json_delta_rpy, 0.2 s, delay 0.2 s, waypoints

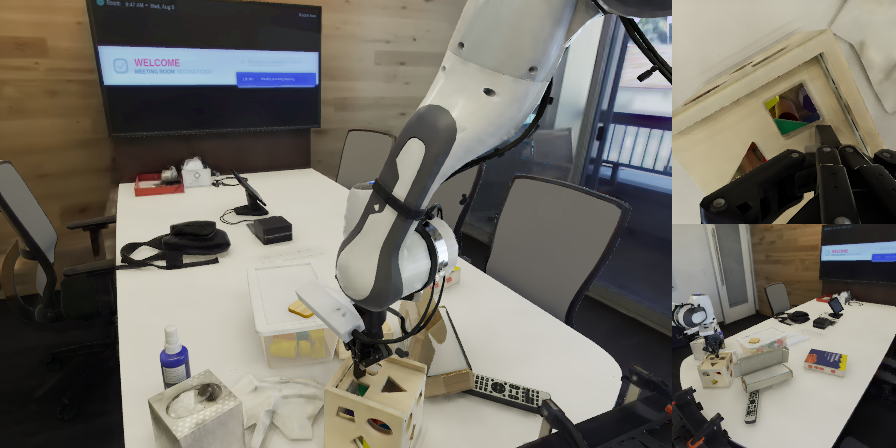R 434 286 143, 4 2 -100, 98 18 4, 0. Camera -110 582 643, 86 -38 -34, -40 -91 2

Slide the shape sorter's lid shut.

{"arm": {"position": {"x": 6.9, "y": 5.7, "z": -14.0}, "rotation": {"roll": -1.1, "pitch": 2.0, "yaw": -0.1}}}
